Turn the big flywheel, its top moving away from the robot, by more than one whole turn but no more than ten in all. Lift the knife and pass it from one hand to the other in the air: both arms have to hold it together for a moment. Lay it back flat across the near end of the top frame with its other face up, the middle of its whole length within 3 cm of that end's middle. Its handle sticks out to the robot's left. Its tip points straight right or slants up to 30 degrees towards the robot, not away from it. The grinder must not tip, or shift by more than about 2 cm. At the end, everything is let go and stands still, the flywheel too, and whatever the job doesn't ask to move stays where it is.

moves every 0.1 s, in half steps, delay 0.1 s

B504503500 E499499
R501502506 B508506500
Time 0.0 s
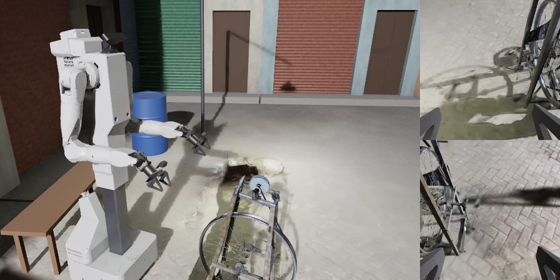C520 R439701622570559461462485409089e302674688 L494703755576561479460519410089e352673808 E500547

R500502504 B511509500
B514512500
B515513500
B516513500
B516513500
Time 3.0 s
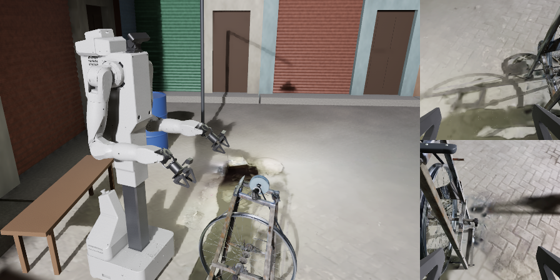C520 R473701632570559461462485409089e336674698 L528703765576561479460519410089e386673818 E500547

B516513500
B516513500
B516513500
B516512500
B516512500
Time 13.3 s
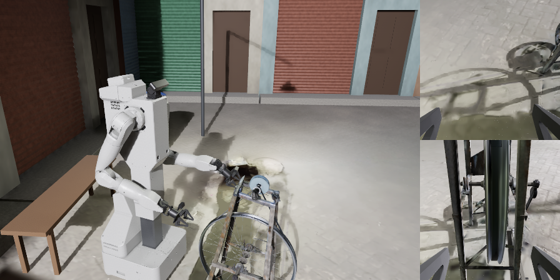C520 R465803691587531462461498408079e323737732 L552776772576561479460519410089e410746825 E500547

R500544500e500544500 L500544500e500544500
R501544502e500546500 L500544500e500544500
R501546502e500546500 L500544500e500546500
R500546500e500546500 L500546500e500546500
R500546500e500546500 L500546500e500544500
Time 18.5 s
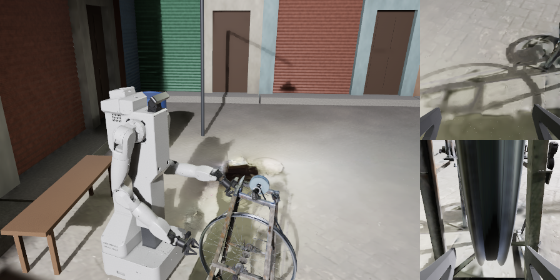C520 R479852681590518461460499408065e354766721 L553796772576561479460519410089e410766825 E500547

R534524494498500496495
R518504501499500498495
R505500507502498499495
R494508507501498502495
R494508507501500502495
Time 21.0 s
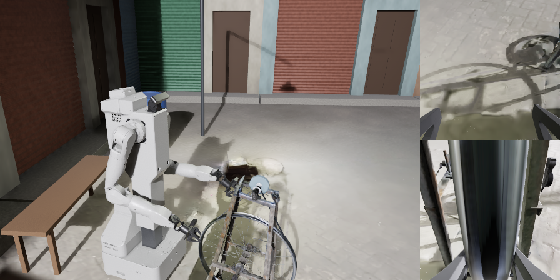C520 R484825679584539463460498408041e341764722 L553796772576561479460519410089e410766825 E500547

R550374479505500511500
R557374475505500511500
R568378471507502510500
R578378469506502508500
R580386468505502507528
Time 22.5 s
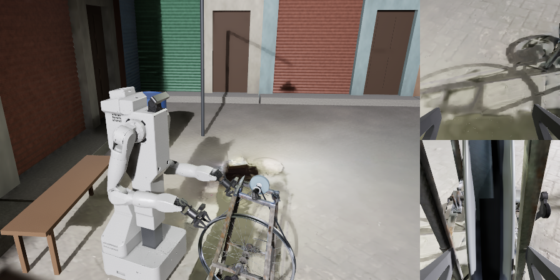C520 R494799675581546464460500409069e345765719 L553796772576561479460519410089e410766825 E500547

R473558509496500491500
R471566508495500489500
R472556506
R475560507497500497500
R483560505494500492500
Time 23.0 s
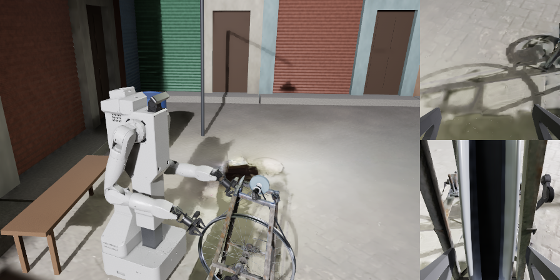C520 R487812678584540463460500409069e339764721 L553796772576561479460519410089e410766825 E500547

R483572505493500490500
R484554503
R490552502498500494500
R496558500495500489500
R492576501495500489500
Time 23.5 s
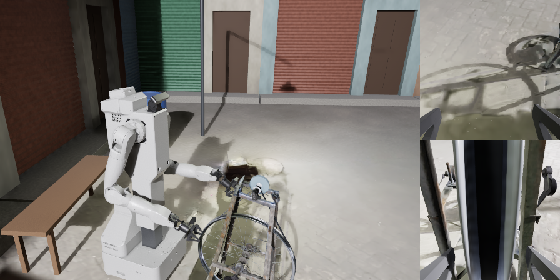C520 R484825679587531462460500408069e340764721 L553796772576561479460519410089e410766825 E500547

R493556503
R500550500496500495495
R508556499495500489495
R509572496495500489495
R507550497
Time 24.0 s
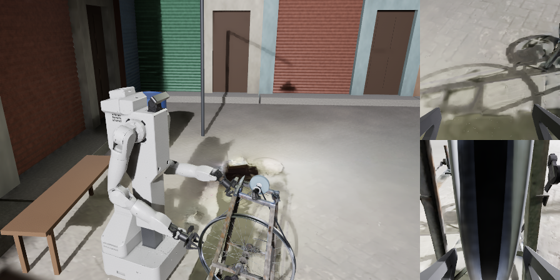C520 R482841680589523461460499408064e347765720 L553796772576561479460519410089e410766825 E500547

R511548495498500494495
R517556493495502489495
R518574492496502491495
R517546495498500494495
R515514495498500496495
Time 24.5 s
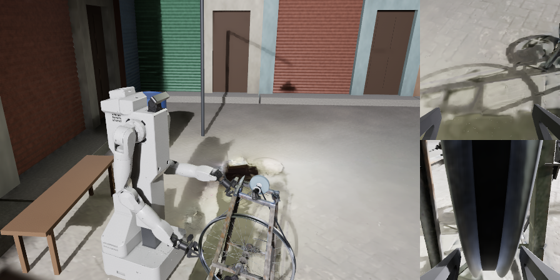C520 R483856680590517460460499408056e362767719 L553796772576561479460519410089e411766825 E500547

R511496495498500496495
R501502497500502500495
R497504497499502503495
R497504499500500500495
R499502498500500500495
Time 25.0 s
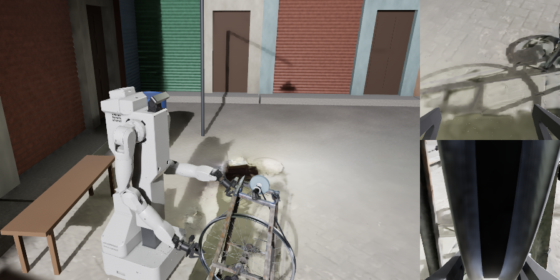C520 R485856679591515460460499408046e366767718 L553796772576561479460519410089e411766825 E500547

R501500497500500500495
R499502498500500500495
R500502500500500500495
R500502500500500500495
R502502499500500500495
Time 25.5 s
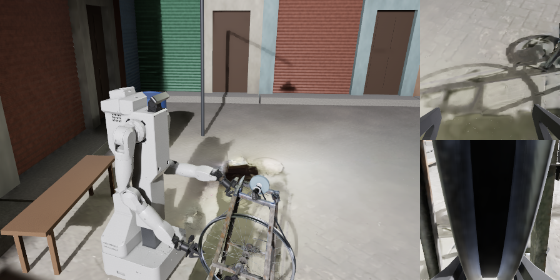C520 R485856679590515460459500409041e366767718 L553796772576561479460519410089e411766825 E500547

R500502500500500500509
R496482502502500504500
R493460505503500507500
R491432508503498507500
R490416507502498506500
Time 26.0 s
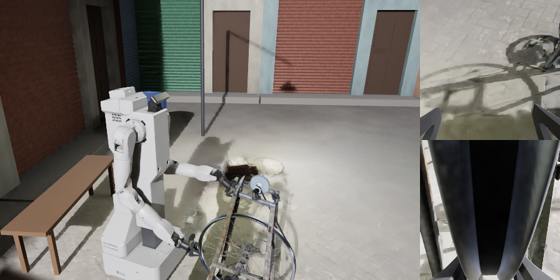C520 R484853679589522460459499409041e359766719 L553796772576561479460519410089e411766825 E500547

R497398503502500506500
R502386499503500507500
R511376495507502510500
R519370494507502510500
R530370489505500511500
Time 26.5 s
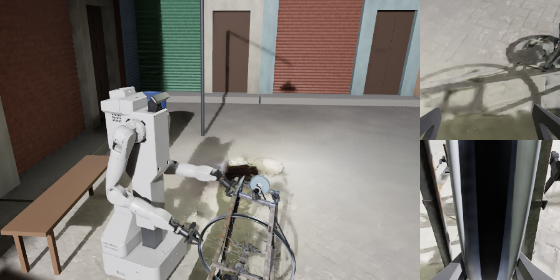C520 R483831680585536462460499408041e342764721 L553796772576561479460519410089e410766825 E500547

R539370483505500511500
R550372479505500511500
R559372475504502509500
R570374470506502508500
R579374466505502507500
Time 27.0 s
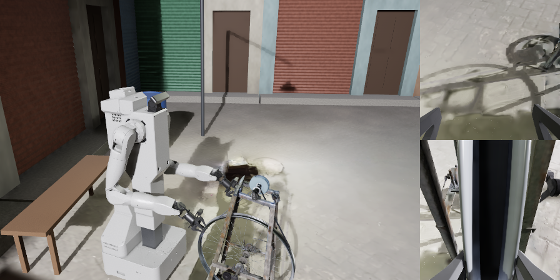C520 R491805677578553466461498408041e344765719 L553796772576561479460519410089e410766825 E500547

R582380469504500505528
R582386469503500503528
R550432479503502501517
R520476491
R496510502
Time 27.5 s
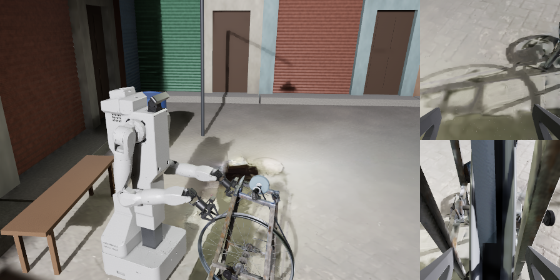C520 R507781671576557467461499408068e362767716 L553796772576561479460519410089e411766825 E500547

R491516500
R497506497
hold
hold
R482524508498500496500
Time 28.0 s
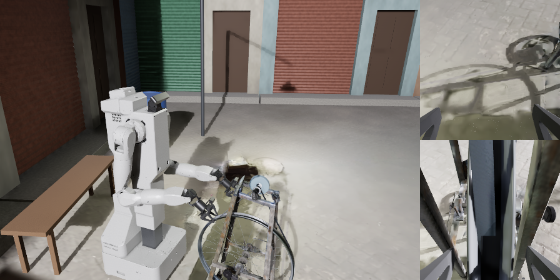C520 R506783671575558467460499408069e360767716 L553796772576561479460519410089e411766825 E500547

R464546518495500493500
R446568521495500493500
R457558516
R464552511496500495500
R468548512493500490500
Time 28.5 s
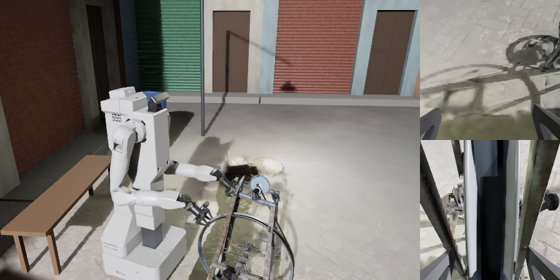C520 R498793675577553465459500409069e350766719 L553796772576561479460519410089e411766825 E500547

R459562516493500490500
R462558514
R466560512497498499500
R474556511496498491500
R472566510493498488500
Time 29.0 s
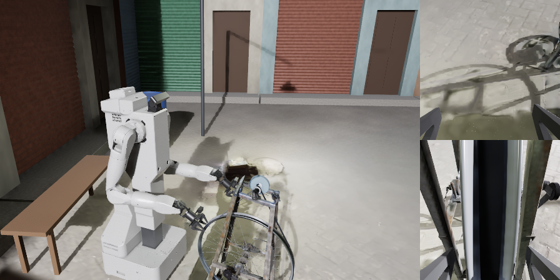C520 R492804678582545463459500409069e342764721 L553796772576561479460519410089e411766825 E500547

R474556509
R474562511497498499500
R482560508496500491500
R482570508495500489500
R483554507
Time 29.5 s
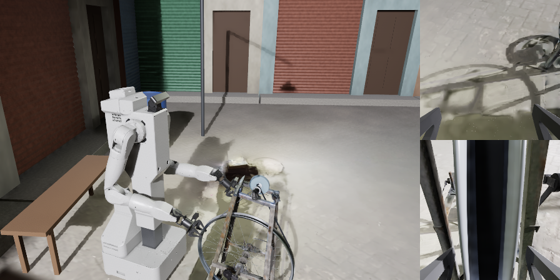C520 R486818679585536461459500409069e340764721 L553796772576561479460519410089e411766825 E500547

R492552506496498495500
R496558506493498490500
R494576507493498490500
R494554507498498494500
R502550504498498494495
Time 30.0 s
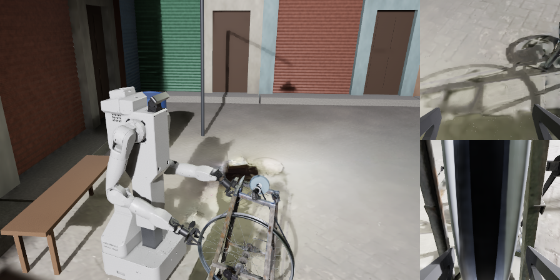C520 R483833681587529460459499409069e343764721 L553796772576561479460519410089e411766825 E500547

R507556501495500489495
R509574500495500489495
R507550501498498494500
R511546500496498495495
R515554495493498490495
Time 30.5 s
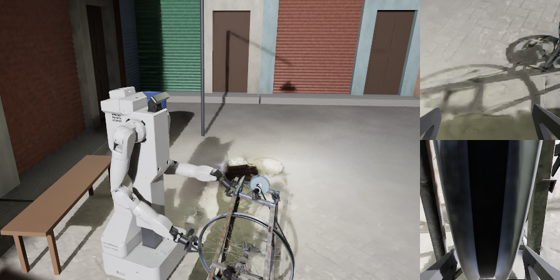C520 R483847681589522460459499409062e353766721 L553796772576561479460519410089e411766825 E500547

R518574497495498489495
R518546497497500493495
R517514499499500498495
R513494501499498498495
R501500502500498500495
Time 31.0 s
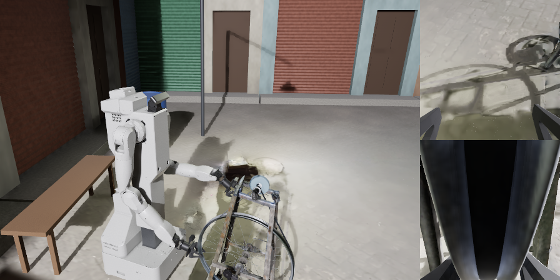C520 R486856680590515459459499409052e367767719 L553796772576561479460519410089e411766825 E500547

R498504501498500501495
R497504503500500500495
R498504501500498500495
R500502500500498500495
R500502500500500500495
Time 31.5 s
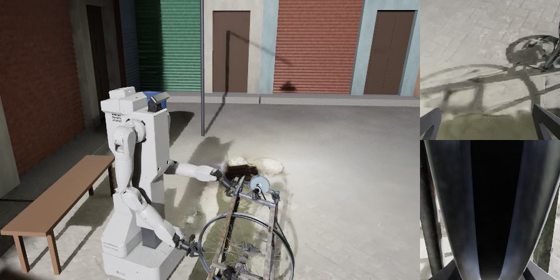C520 R486856681590515460460499408042e366767719 L553796772576561479460519410089e411766825 E500547

R500502500500500500495
R500502500500500500495
R500502500500500500495
R501502502500500500495
R497482503502500504509
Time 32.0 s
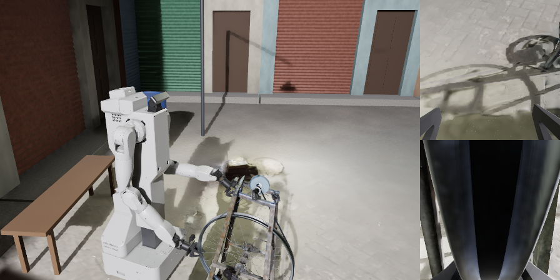C520 R486856681590515460460499409040e365767719 L553796772576561479460519410089e411766825 E500547

R493460503502500506500
R488434507502500506500
R490416507502500506500
R495400504504500509500e412492499
R499390503505500511500e421490495
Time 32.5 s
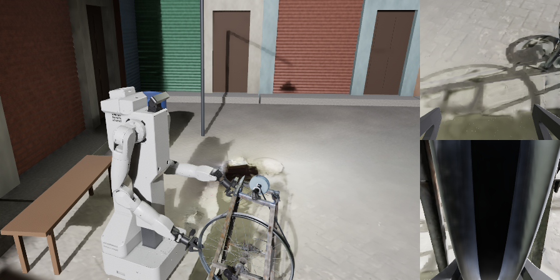C520 R484845682588526460459499409040e352766721 L553796772576561479460519410089e411766825 E500547

R510380498505498511500
R518372492505500511500
R529372487505500511500
R537372484505500511500
R548374479505500511500
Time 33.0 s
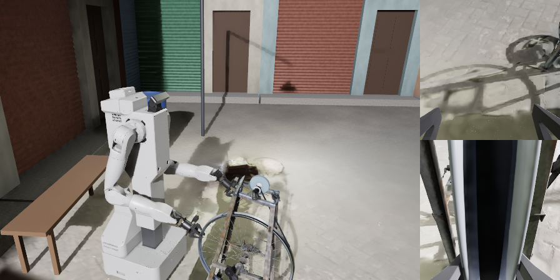C520 R486819681583542463460499408041e341764720 L553796772576561479460519410089e411766825 E500547

R557374475505502511500
R570376470505502511500
R581376469506502508500
R582382469504500505528
R582388469503500503528
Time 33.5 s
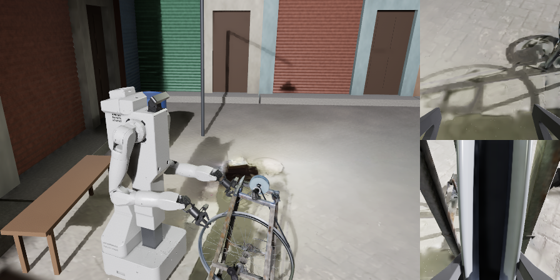C520 R498796676575558466460498408046e350766718 L553796772576561479460519410089e411766825 E500547

R530456489499500498517
R482518510496502491500
R443572525497500493500
R450568520
R461554510497500497500
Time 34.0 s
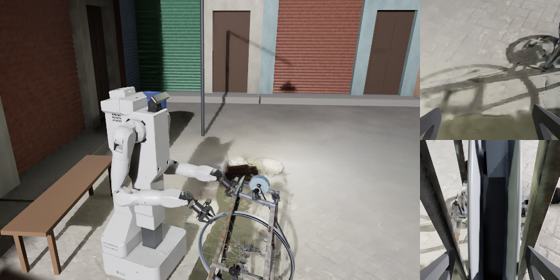C520 R501791677578553466460500408068e353766717 L553796772576561479460519410089e411766825 E500547

R472546510493500490500
R462558512493500490500
R464558511
R466560512498500496500
R474558511495500489500
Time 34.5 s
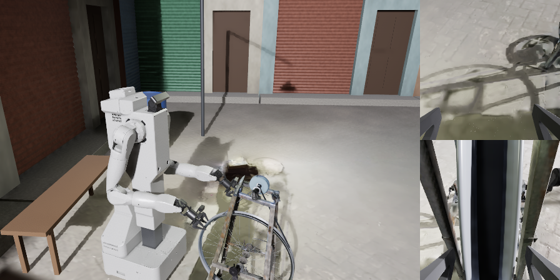C520 R493802679581547464460499409068e343765719 L553796772576561479460519410089e411766825 E500547

R472566510493500490500
R474556509
R477558508497500497500
R483558505495500489500
R483572505495500489500
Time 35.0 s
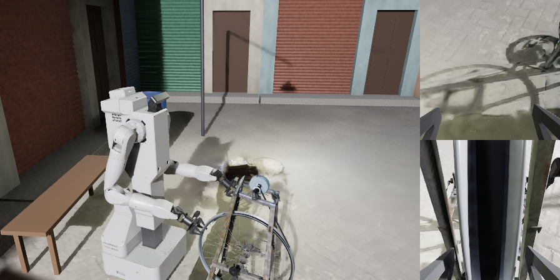C520 R488814681584538462459499409068e339764720 L553796772576561479460519410089e411766825 E500547

R485554505
R491552504496498495500
R494556502495498489500
R494576501495500489500
R494554501
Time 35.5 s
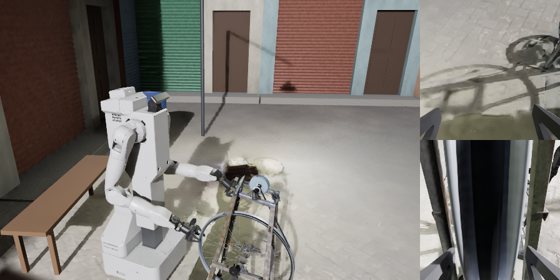C520 R484829682587530461460499408068e341764720 L553796772576561479460519410089e411766825 E500547

R503548503498500494495
R511552500495500489495
R510574498493500490495
R506550499496500495500
R512546497498500494495
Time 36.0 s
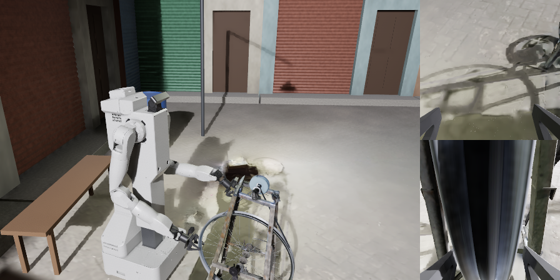C520 R483845682589523460460499409062e351766720 L553796772576561479460519410089e411766825 E500547

R517552495497500488495
R519576494495500489495
R518546497497500493495
R519516498499500498495
R515494500499500498495
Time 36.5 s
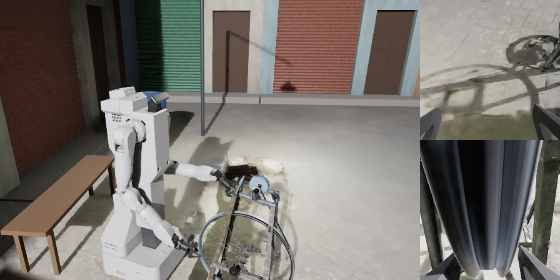C520 R485857681590516460459499409053e365767718 L553796772576561479460519410089e411766825 E500547

R503500503500500500495
R501502502500500500495
R500502500500500500495
R501502502500500500495
R501502502500500500495
